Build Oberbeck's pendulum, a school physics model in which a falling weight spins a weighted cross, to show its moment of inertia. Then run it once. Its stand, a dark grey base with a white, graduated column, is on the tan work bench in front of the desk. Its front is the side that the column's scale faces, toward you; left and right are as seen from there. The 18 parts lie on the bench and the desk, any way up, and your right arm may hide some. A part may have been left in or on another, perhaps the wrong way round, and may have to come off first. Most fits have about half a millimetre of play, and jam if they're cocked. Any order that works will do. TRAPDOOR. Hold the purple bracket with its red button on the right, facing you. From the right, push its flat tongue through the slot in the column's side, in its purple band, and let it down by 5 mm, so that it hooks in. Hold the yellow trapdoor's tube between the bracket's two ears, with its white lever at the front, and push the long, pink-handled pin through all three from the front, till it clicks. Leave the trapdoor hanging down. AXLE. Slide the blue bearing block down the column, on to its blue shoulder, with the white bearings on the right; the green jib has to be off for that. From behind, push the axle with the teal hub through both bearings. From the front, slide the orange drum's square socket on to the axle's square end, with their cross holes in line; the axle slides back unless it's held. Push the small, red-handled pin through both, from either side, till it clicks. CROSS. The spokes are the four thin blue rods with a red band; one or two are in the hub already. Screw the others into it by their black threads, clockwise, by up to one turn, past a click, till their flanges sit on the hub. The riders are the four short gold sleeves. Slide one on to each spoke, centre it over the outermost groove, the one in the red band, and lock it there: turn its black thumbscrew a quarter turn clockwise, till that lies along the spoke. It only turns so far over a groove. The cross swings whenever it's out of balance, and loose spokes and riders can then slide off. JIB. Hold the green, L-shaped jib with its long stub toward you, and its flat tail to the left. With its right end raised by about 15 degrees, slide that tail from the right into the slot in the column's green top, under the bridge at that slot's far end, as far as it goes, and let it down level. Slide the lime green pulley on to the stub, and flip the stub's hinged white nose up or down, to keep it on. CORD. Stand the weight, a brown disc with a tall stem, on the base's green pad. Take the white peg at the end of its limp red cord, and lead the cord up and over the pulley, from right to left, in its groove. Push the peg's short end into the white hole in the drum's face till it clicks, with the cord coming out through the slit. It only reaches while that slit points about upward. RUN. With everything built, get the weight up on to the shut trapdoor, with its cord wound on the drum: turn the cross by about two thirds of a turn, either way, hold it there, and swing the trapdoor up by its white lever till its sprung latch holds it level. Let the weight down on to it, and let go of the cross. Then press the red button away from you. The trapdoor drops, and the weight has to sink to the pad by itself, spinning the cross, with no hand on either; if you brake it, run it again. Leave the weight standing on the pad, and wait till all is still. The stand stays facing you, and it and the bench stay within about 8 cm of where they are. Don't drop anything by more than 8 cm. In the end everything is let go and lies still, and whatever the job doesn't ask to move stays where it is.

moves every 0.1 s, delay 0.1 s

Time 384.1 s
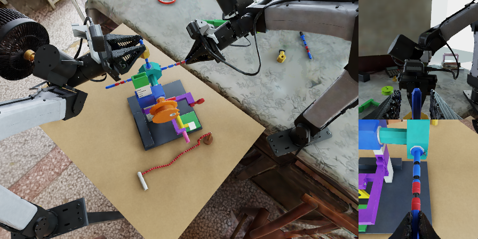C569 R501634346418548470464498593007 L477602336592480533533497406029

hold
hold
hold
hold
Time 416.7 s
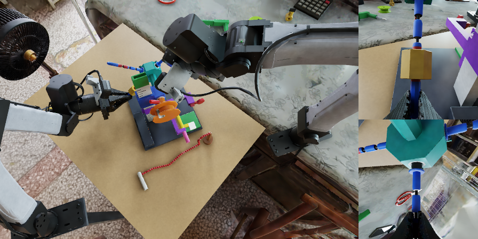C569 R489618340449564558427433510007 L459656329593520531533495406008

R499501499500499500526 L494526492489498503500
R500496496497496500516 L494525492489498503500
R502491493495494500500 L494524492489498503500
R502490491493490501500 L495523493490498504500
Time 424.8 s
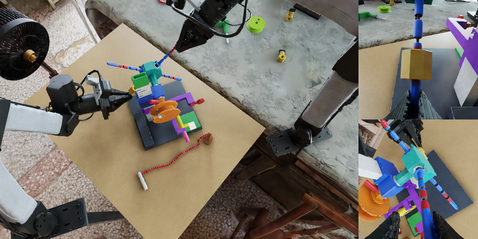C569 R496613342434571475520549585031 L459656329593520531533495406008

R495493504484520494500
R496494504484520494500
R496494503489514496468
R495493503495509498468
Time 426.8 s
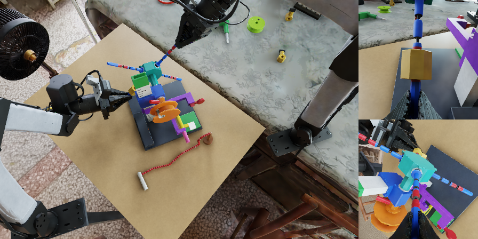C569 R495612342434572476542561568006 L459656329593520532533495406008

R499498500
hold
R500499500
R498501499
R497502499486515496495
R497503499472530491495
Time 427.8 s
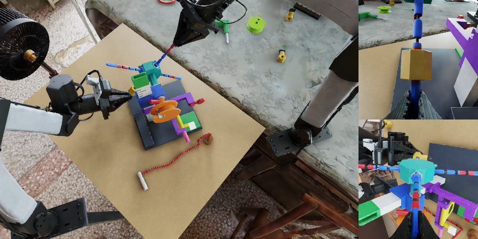C569 R494612343434572478570570516006 L459656329593520532533495406008

R496509498448555482495
R496510498447555482495
R495512497446556482495
R495512496445557482495
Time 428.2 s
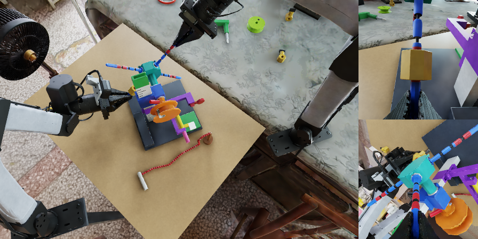C569 R494612342435573479573553457006 L459656329593520531533495406008

R495512497459541487495
R495511497474526492495
R495510497485513496495
R495510497491507498495
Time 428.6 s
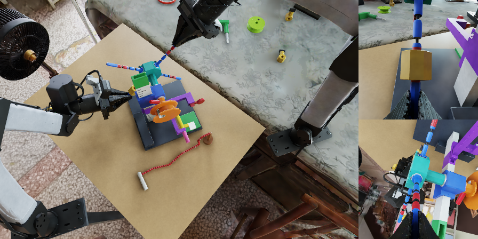C569 R494613342436574479552521417006 L459656329593519531533495406008

R500500500500500500495
R500500500500500500495
hold
hold
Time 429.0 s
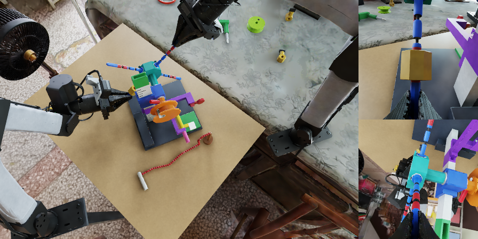C569 R494613342436574478551520416006 L459656329593519531533495406008

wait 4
R497501500502499500527
R494502500504498501527
R495503499504497500519
R502506492500497497500
R506505492498497496500
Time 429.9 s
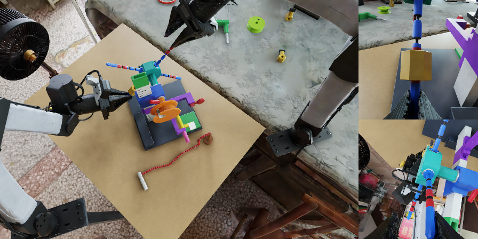C569 R490611344432571482550527418032 L459656329593519531533495406008

R508508494496498496500
R510510494495498496500
R510510495511482500500
R509510493526466505500
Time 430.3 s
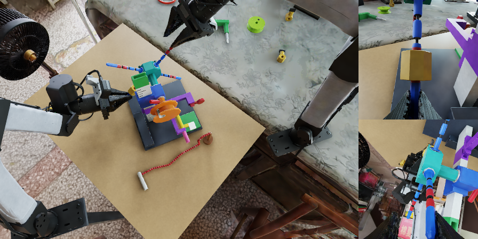C569 R490611344432571482552530420032 L459656329593519531533495406008

R509510493539454508500
R509510493545448510500
R509511494549445511500
R509511495551444511500
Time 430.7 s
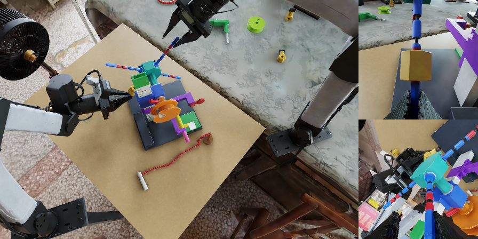C569 R490610343431569481570560461032 L459656329593519531533495406008

R509511495552443511500
R509511494552442512500
R509511494553442512500
R510512493552442511500
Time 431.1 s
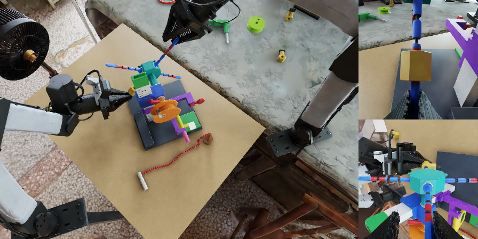C569 R489610344429568482560572536032 L459656329593519531533495406008

R512513491551442510500
R514515490551443508500
R514515489551443508500
R514515489550443508500
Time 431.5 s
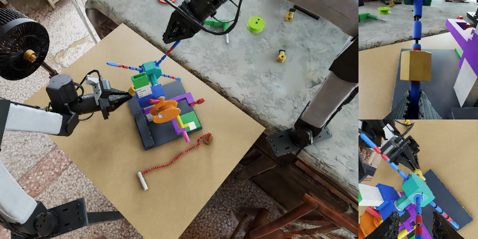C569 R488609345427566482508534594032 L459656329593519531533496406008

R515515489550442508500
R515516489550443507500
R515516488550443507500
R515516488550443507500
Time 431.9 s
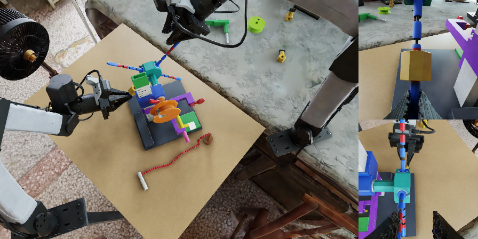C569 R488609345427566481456477587032 L459656329593519531533496406008

R516516488550443507500
R516517488550443507500
R517518487534458501500
R517518487517473497500
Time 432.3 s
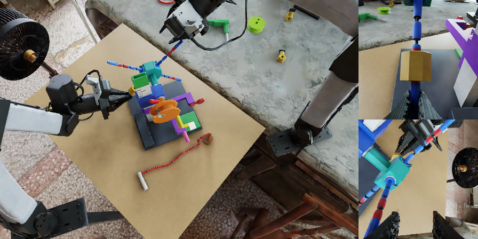C569 R487608345428566481432434532032 L459656329593519531533495406008

R517518486504486493500
R517517486497493492500
R517518486494496491500
R517518486492497490500
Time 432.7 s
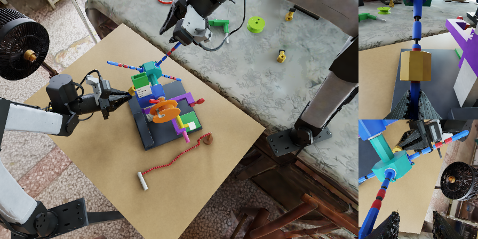C569 R487608345428566481431430517032 L459656329593519531533495406008

R517517486491498490500
R517517487491499490500
R515515488491500491500
R513513489491500492500
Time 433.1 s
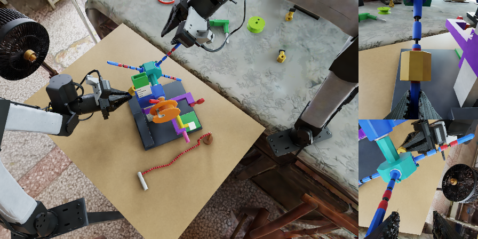C569 R488609345429568480429431515032 L459656329593519531533495406008

R512513490492500493500
R511512490492500493500
R510512490493500493500
R510512491494500493500
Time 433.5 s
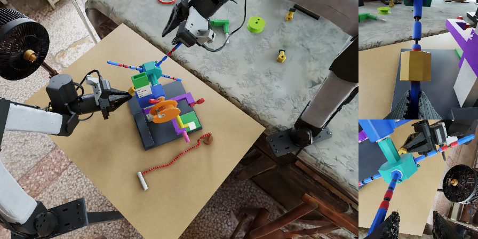C569 R489609344429567479429431516032 L459656329593519531533496406008

R509512491494500493500
R508511492495500494500
R508511492495500494500 L500502500
R507511493496501494500 L500502500
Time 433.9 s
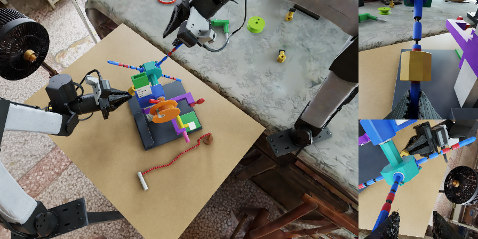C569 R489609344430568477429432517032 L459656329593519531533496406008

R507511494496501494500 L500502500
R507511495497501494500 L500502500
R507511496497501494500 L500502500
R509513495495502495500 L500502500
R511514495494503495500 L500502500
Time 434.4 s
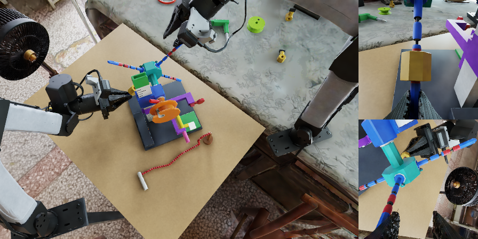C569 R490610343430568476428432518032 L459656329593519532533496406008

R513515495493504496500 L500503500
R513511496494505496500 L501504500
R512510496495505495468 L501504499
R512509496495504493468 L502505499
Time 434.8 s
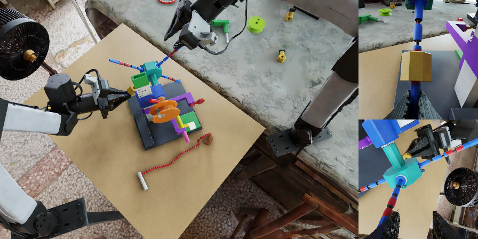C569 R491613343430567474429433521012 L458655329593518532533496406008

R508503497497503495488 L502505499
R504497499499503498500 L502505499
R504497499499503498500 L502505499
R504497499499502498500 L502505499
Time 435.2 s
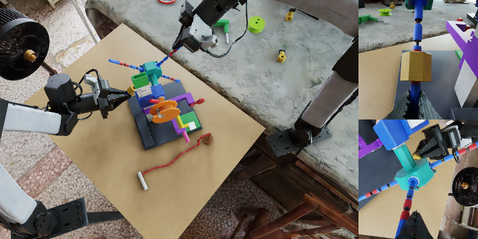C569 R492615342431568474427435524000 L458655329593518532533496406008

R504497499 L502505499
R504497499 L502505499
R504497499 L502505500
R504497499 L502505499
R504497499 L502505499
R504497499 L502505499
R504497499 L502505499
R504497499 L502505499
R503497499 L502505499
R502498499 L502505499
R501499498485517493500 L502505499
R500500498469532488500 L502505499
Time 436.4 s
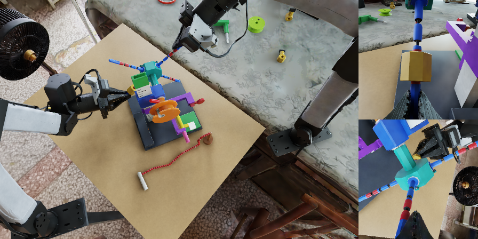C569 R492615342431568474427437528000 L458655329593518532533496406008

R500500499456545484500 L502505499
R499501498450551482500 L502505499
R499500497446554482500 L502505499
R498501495444555482500 L502505499
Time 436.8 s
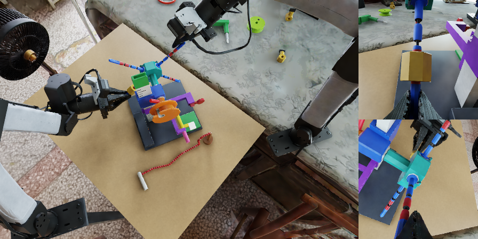C569 R492615344431569477441465573000 L458655330593518532533496406008

R497500493443555483500 L502505499
R496499492443555484500 L502505499
R494499491443554485500 L502505499
R493497491443554486500 L501504499
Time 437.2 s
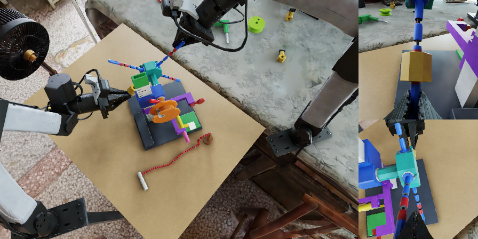C569 R493617345432570479490519598000 L458655330593519532533496406008

R491496491443554486500 L501504499
R490495492444554487500 L501504499
R487495493445554488500 L501504499
R485494494446554488500 L500504499
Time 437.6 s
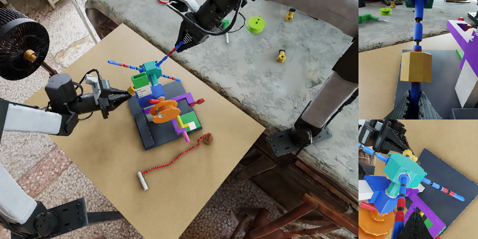C569 R496620343436573478555564554000 L458655330593519532533496406008

R480491497449554490500 L500503499
R478489501451555491500 L500503499
R477489503451555491500 L500503499
R477490504451555491500 L500503499
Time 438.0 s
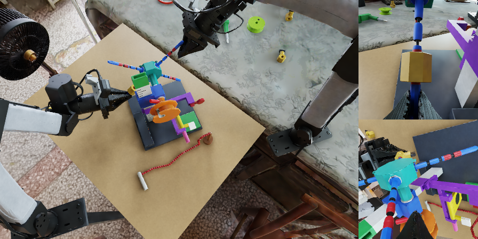C569 R496621340438575476579558480000 L458655330593519532533496406008

R476490505452556491500 L500503499
R475491505452556491500 L500503499
R475491505467540497500 L500502500
R475490508483524503500
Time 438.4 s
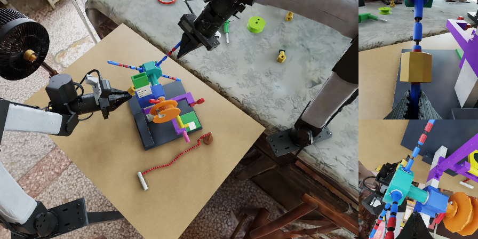C569 R496622338440576474558519421000 L459656329593519532533496406008

R475490510495511507500
R474489510502505510500
R500500500500500500500
R500500500500500500500
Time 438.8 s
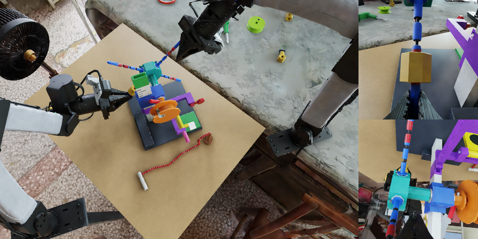C569 R496623338441576473550509414000 L459656329593520532533495406008

R498498502
R492495505504499504500
R489493508505499506500
R487493509506499507500
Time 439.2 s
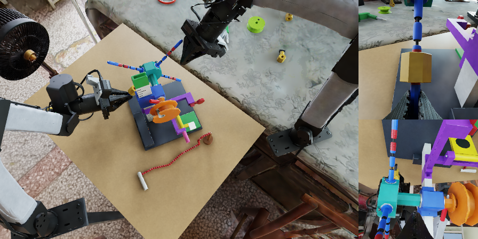C569 R498624336445578470550502413000 L459656329593519532533495406008

R486492510506499508500
R486492510506499508500
R487493509506499507500
R488493508505499506500
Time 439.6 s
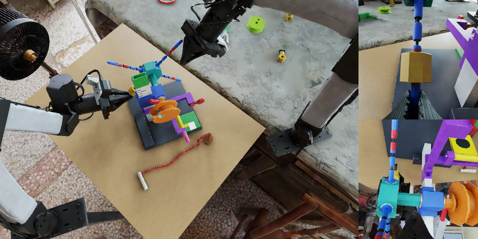C569 R498624336444577471550504414000 L459656329593519532533495406008

R491494507504499505500
R493495505503500504500
R495496504502500503500
R497497502
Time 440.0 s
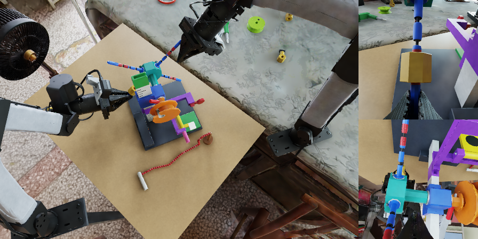C569 R496623338441576473550508414000 L459656329593519532533495406008

R499498501
R499498500
R499498500
R499498500
R499498500
R499498500
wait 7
R500498500500500500532
R500499500500500500532
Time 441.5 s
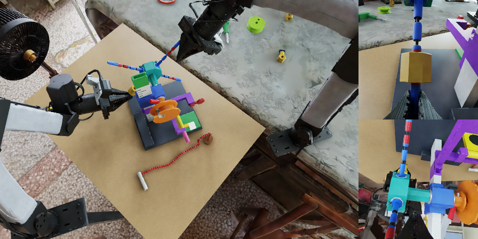C569 R495623338440576473550509414010 L459656329593519531533495406008

R499493502500500503521
R497487507501501505500 L499497502
R497483509501501505500 L499497502
R498481512502502506500 L499497502
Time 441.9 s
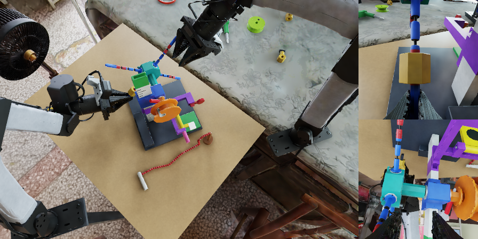C569 R495620336439574471551508415031 L459657329593520530532494405008

R500484515502503505500 L500497502
R501488517502504504500 L499497502
R501487518503505504500 L499497502
R501485520504505504500 L499497502
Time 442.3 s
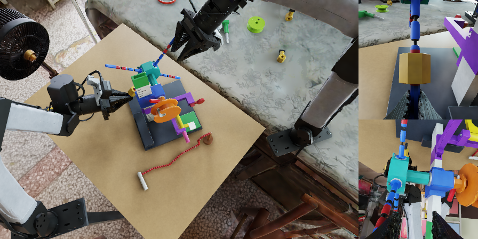C569 R494616337436571470551509414031 L459657329593520530532494405008

R501488519520489509500 L500497502
R500491518536473515500 L500498502
R500495516549460519500 L499498502
R499497515556452522500 L499498502
